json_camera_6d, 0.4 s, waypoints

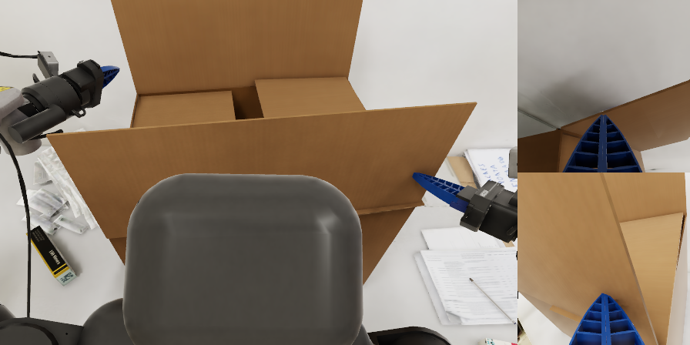R 281 13 576, -69 -42 59, 70 -20 68, 0. L -357 -253 830, 41 -57 72, 40 -59 -70, 0. Camera 933, 1 -67 -75
{"right": {"position": [0.281, 0.013, 0.576], "rotation": [0.172, -0.886, -0.431, 0.703, -0.196, 0.683], "gripper": 0.000}, "left": {"position": [-0.357, -0.253, 0.830], "rotation": [-0.820, -0.573, 0.012, 0.404, -0.593, -0.696], "gripper": 0.000}}

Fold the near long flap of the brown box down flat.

{"right": {"position": [0.274, -0.011, 0.588], "rotation": [0.118, -0.895, -0.430, 0.708, -0.228, 0.668], "gripper": 0.000}, "left": {"position": [-0.355, -0.268, 0.843], "rotation": [-0.854, -0.518, 0.043, 0.344, -0.625, -0.701], "gripper": 0.000}}
